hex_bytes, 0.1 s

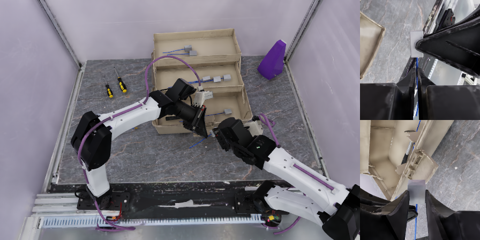R 126 773 394, -8 67 74, 43 69 -58, 24. L 78 773 387, 79 59 -16, 42 -71 -56, 1. Camera 943, -2 86 50, 100 2 0

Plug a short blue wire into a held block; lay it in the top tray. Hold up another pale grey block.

800800800800800800FFF7FC801804800800800FFF
